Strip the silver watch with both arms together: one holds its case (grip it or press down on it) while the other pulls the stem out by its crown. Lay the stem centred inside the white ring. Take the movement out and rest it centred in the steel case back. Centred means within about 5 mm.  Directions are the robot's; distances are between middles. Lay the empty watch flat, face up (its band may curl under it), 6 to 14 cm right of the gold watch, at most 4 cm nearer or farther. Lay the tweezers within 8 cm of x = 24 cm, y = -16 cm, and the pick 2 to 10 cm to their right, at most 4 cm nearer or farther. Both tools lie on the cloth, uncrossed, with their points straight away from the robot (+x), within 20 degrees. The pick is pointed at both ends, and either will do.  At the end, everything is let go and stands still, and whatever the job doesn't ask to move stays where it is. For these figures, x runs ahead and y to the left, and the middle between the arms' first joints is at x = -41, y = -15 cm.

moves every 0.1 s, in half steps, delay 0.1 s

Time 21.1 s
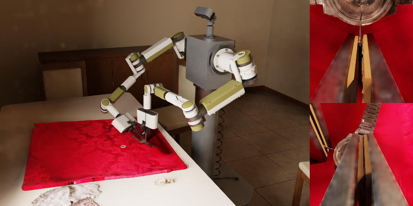C520 R480712679570554454446499416000 L489717687500600499432500573002

R499504502 L511500510
R501504503 L511500510
R499504502 L509490510
R499504502 L511482510
R500504500 L506476506
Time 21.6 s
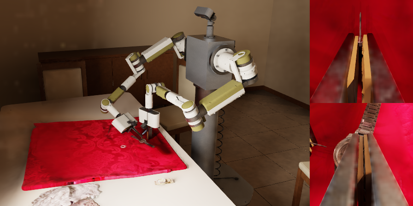C520 R480712679570554454446499416000 L492715689500600499432501573002

R499504502 L501472503
R499504502 L499478502
R500504500 L500490500
R499504502
R499504502
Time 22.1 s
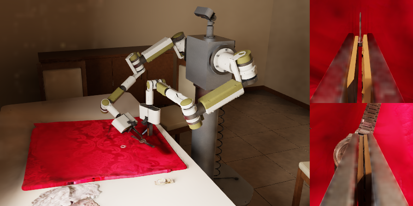C520 R480712679570554454446499416000 L493711690500600499432500573002

R499504502
R499504502
R500504500
R499504502
R499504502
R499504502
R499504502
R499504502
R499504502
R500504500
R499498502
R499488504
R491484507
R483484511
R481482510
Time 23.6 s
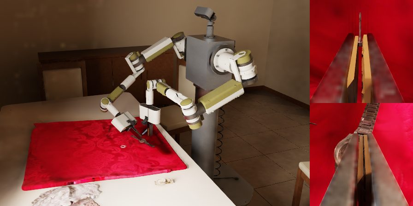C520 R478710682570556455446500416000 L493711690500600499432500573002

R481482512500500500530
R478484513500500500530
R478486513500500500514
R479486512
R487492506
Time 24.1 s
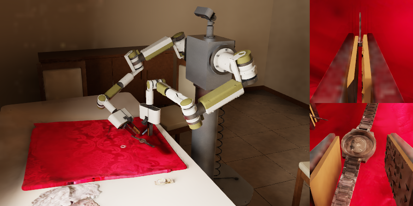C520 R474706685570555455446501416030 L493711690500600499432500573002

R496498501
hold
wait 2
R491500512502500505500
R465494543510500512500
R430484583520502522500
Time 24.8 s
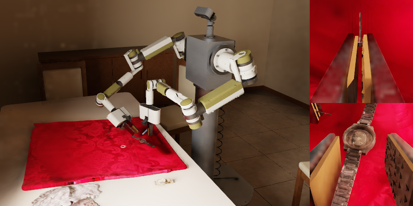C520 R470705689568559457446501416030 L493711690500600499432500573002

R404474614527506531500
R390462633529508538500
R392452635526510539500
R401450626521512537500
R423454602516510531500
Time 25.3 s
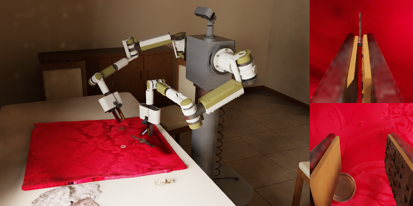C520 R445696721541586471439503421030 L493711690500600499432500573002

R454468564510508519500
R483486524504504508500
R496498505
hold
hold
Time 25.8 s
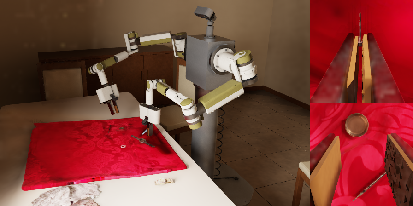C520 R439693729533591474436501423030 L493711690500600499432500573002

hold
L491502497
L464506483501506498500
L431508462499510497500
L405508445498510499500
L392504433500510500500
L392498427500510500500
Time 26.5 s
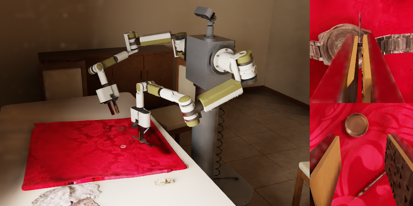C520 R439693729533591473436501423030 L474713679502600499439502579002

L402494429499510502500
L423492442501508503500
L453492464
L482496485
hold
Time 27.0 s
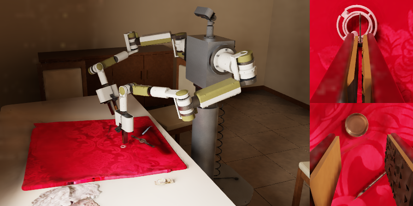C520 R439693729533591473436501423030 L458712666501600499443501582002

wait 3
L502506501
L505522498
L506524496
L505514498
hold
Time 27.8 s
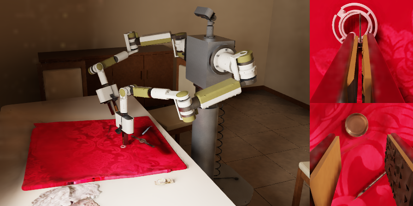C520 R439693729533591473436501423030 L459715667500600500443500582002

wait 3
L501502498
L502502494
L501504496
L501504496
L501504498
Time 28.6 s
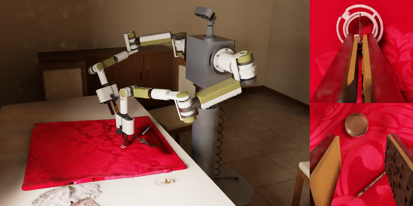C520 R439693729533591474436501423030 L459715666500600500443500582002

hold
hold
hold
L500500500500500500514
L500500500500500500508
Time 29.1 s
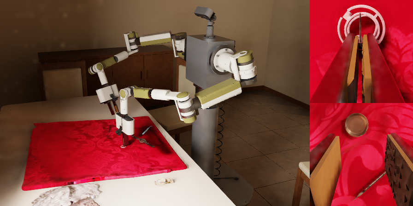C520 R439693729533591473436501423030 L459716666500600500443500582009

hold
hold
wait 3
L500494500
L500486500
L498478499500500500520
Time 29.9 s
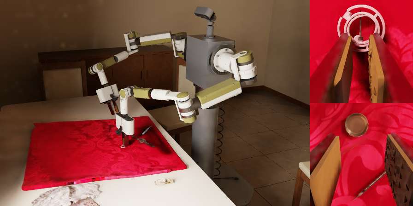C520 R439693729533591473436501423030 L459715666500600500444500583010

L495472496500500500520
L493470495500500500506
L497482497
L498494499
hold
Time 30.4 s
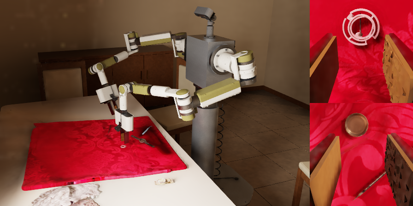C520 R439693729533591473436501423030 L458710665500600500444500583030

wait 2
L503500499500502500500
L507504498501512503500
L515508495501524503500
L522510491501534503500
L529510491502542505500
L537512492502548505500
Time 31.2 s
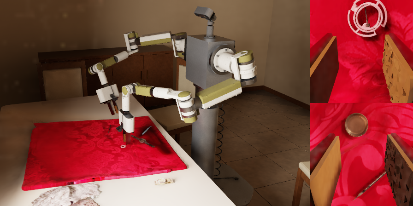C520 R439693729533591473436501423030 L462711664498600502466498594030

L544512490502554507500
L550510492502558507500
L556508493501560509500
L559504496503562510500
L563502497503562510500
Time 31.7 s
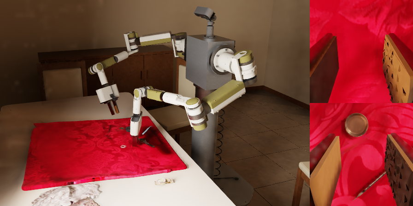C520 R439693729533591473436501423030 L476713663492599506522495597030

L564498500502560511500
L563496503502556511500
L558494504501550509500
L552492504501542509500
L544492503502534507500
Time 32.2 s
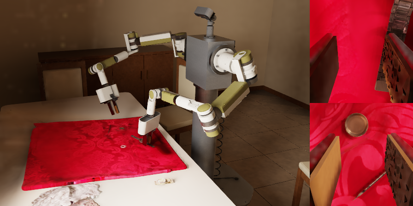C520 R439693729533591473436501423030 L491712665487598514567498575030

L533494501501526504500
L519496500501514504500
L508498501
hold
hold
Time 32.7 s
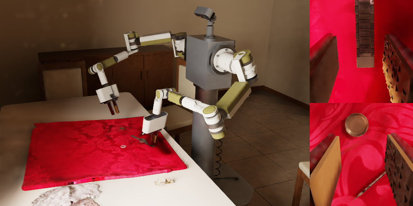C520 R439693729533591473436501423030 L495711665486598516575500566030

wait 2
L505508498
L510516497
L507514498500498500500
L504512499
L503514499
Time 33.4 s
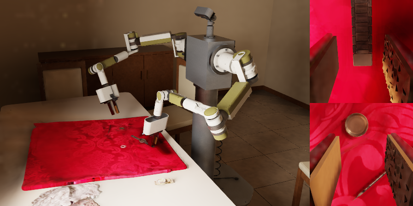C520 R439693729533591473436501423030 L497714665486598516575500566030

L502510501
L502506501
L500506500
L500506500
L500504500
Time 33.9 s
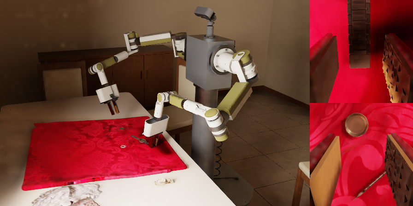C520 R439693729533591473436501423030 L497716665486598516574500567030

L500504500
hold
L500504500
hold
L500502500500500500490
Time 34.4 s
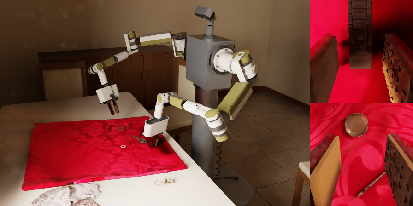C520 R439693729533591473436501423030 L497716664486598516574500567030

L500502500500500500490
L500500500500500500482
L500500500500500500484
L500500500500500500488
L498504499500500500493
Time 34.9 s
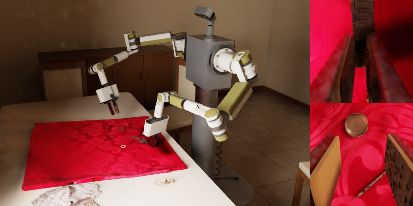C520 R439693729533591473436501423030 L497715665486598516575500566000

hold
hold
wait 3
L500500500501498498500
L501494498
L501488498
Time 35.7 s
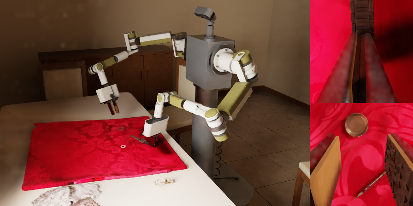C520 R439693729533591473436501423030 L497715665486598516575500567000

L500478500
L500472500
L498476499
L498488499
hold
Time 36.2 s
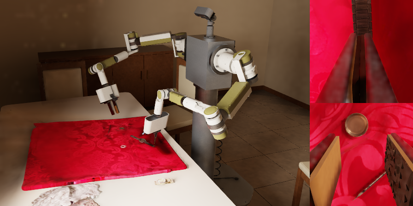C520 R439693729533591473436501423030 L497711665486598516574500567000

hold
hold
L500500500500500500530
L500500500500500500530
L500500500500500500515
hold
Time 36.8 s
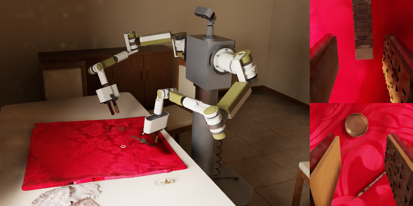C520 R439693729533591473436501423030 L497711665486598516574500567030

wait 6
L502504501500498500500
L501510503500494500500
L501510503
L501510503500496500500
L501508503500494500500
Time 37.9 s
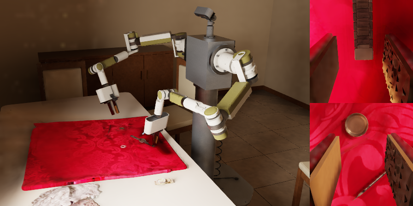C520 R439693729533591473436501423030 L497712665486598515572500570030

L501506503
L500504500
L500504500
L500506500
L501506503
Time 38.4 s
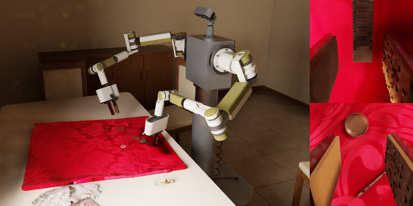C520 R439693729533591473436501423030 L497714665485598515570500571030

L501506503
L500506500500498500500
L500504500
L500504500
L500504500
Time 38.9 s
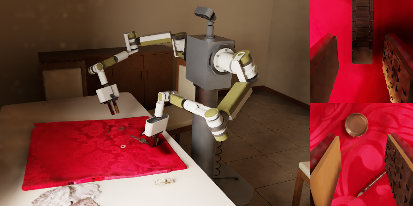C520 R439693729533591473436501423030 L497715665485598515570500571030

L500504500
L500504500
L502504501
L502504501
L499504502
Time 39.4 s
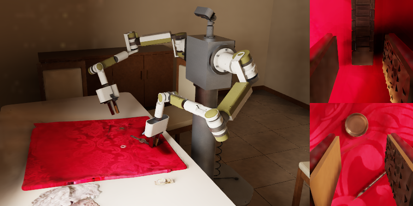C520 R439693729533591473436501423030 L498716665485598515570500572030

L499504502
hold
hold
hold
hold
L500502500
L500504500
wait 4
L499502502
hold
L499500502500500500490
L500502500500500500490
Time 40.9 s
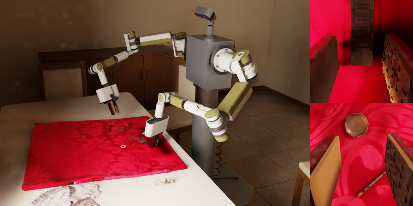C520 R439693729533591473436501423030 L498716665485598514570500572024

L498500499500500500483
L500496500500500500484
L500494500500500500488
L503494499500500500493
L500498500500500500493
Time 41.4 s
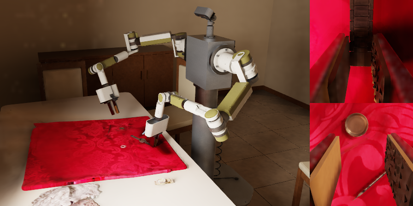C520 R439693729533591473436501423030 L498715665485598515570500571014

L500494500500500500493
L500486500
L500478500
L500474500
L500476500
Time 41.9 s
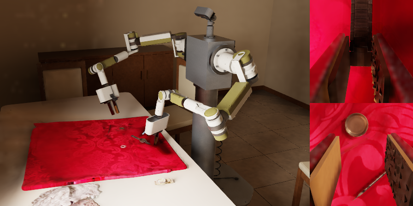C520 R439693729533591473436501423030 L498711665485598515570500572014

L498488499
hold
hold
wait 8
L500488500
L500476500499500497490
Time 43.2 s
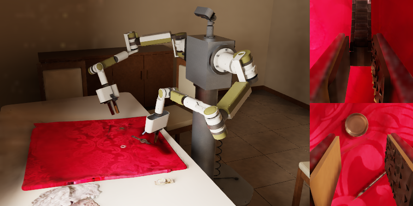C520 R439693729533591473436501423030 L498709665485598515570500571014

L498472499497500497490
L497470501496500499490
L497470501496502499490
L499470502497502497490
L497472501
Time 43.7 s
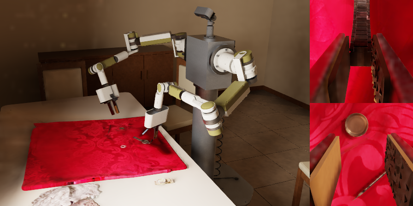C520 R439693729533591473436501423030 L498702665488599512570500571014

L497472501497500497490
L498478499
L497476501
L500474500498500499490
L500472500497500497490
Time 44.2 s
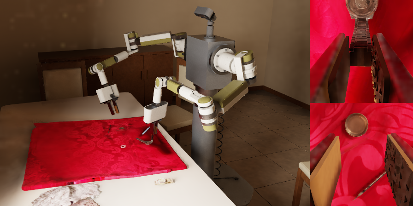C520 R439693729533591473436501423030 L498695665490599510570500571014

L499472502
L497470501496500499490
L498470499
L497470501497500497490
L498478499
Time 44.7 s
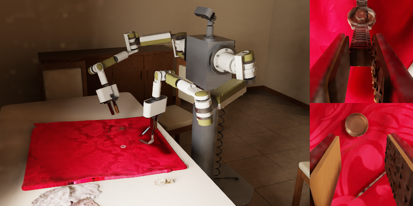C520 R439693729533591473436501423030 L498688665493600507570500571014

L497478501
L499474502497500497490
L498472499
L497470501496500499490
L500470500
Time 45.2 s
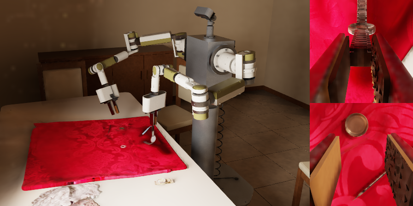C520 R439693729533591473436501423030 L498681665495600504570500571014

L499470502497502497490
L497472501
L497476501
L491482507497500497490
L484484514
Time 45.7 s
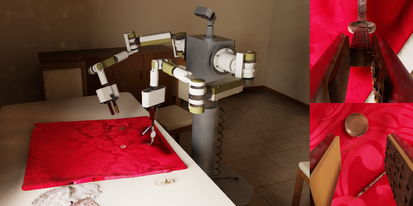C520 R439693729533591473436501423030 L497675665498600502570500571014

L482484519497500497490
L483484517
L486488516498500499490
L486500514
L484512515
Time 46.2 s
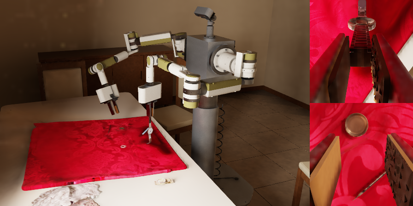C520 R439693729533591473436501423030 L493672669500600500570500572014

L483516517
L485516518
L485516518
L483516517
L483516517
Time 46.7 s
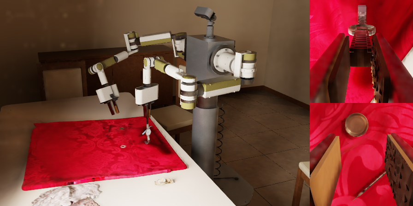C520 R439693729533591473436501423030 L488676673500600500570500572014

L486514514
L488516515501500503490
L486518514505500504490
L486520514505502504490
L486520514503500503490
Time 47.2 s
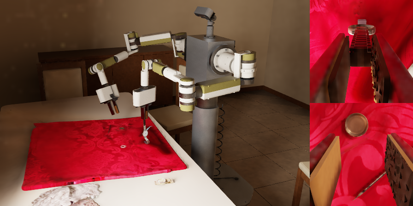C520 R439693729533591473436501423030 L485680677497600502570500571014

L486522514503500503490
L486520514503500503490
L487520512505500504490
L489522513506500506490
L489524513506500506490
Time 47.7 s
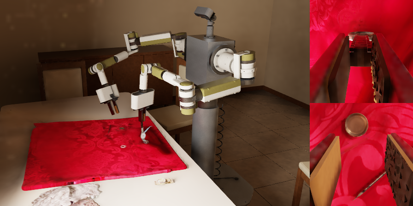C520 R439693729533591473436501423030 L481685681493600506570501571014

L492518510505500504490
L494514506
L494514506503500503490
L494512506
L496510505
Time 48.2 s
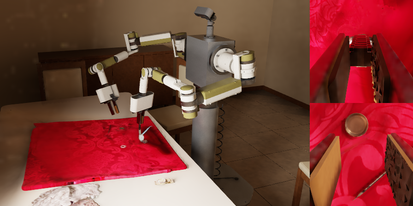C520 R439693729533591473436501423030 L479689684490599510570500571014

L496508505
L495510507
L495510507
L496508505
L497504503
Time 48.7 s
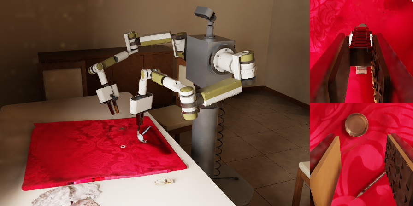C520 R439693729533591473436501423030 L477692684490599510570500571014

hold
L506492496
L510482491
L510478489
L509476488
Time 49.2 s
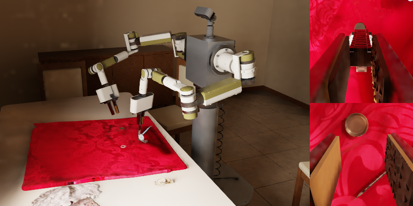C520 R439693729533591473436501423030 L479689684490599510571500571014

L509474488
L507474488
L507476488
L509476488
L505482491
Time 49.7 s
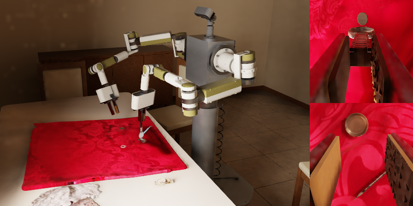C520 R439693729533591473436501423030 L481683681490599510571500571014

L501480492
L499476491
L500472489
L500472489
L498472489
